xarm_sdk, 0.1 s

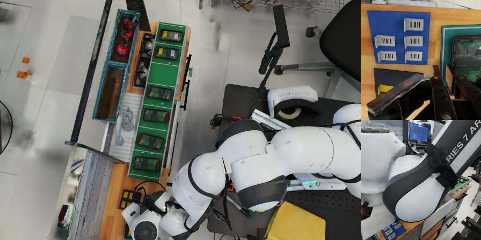R 588 342 46, 15 2 -99, -11 99 0, 15. Camera 455 201 1291, 5 -24 -97, -98 -19 0
arm.set_servo_cartesian([588.4, 342.3, 46.1, 179.7, 8.9, -173.8])
arm.set_gripper_position(144)

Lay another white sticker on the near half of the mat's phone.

arm.set_servo_cartesian([551.5, 295.1, 46.1, 180.2, 9.9, -175.9])
arm.set_gripper_position(140)
